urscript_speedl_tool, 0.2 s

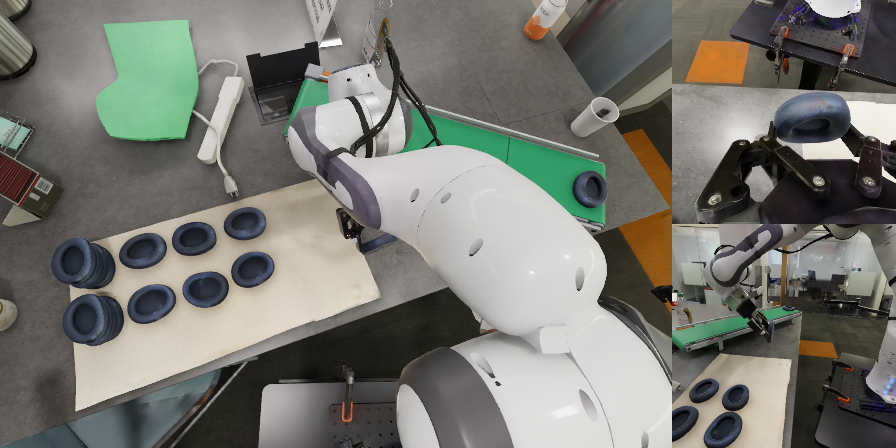R 152 693 194, 26 72 -64, -93 1 -37, 77. Camera 818, 9 94 32, 100 -9 0

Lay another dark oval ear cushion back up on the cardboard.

speedl(in_tool([0.001, 0.097, 0.037, -0.03, 0.24, -0.01]), a=5)
rq_move(146)
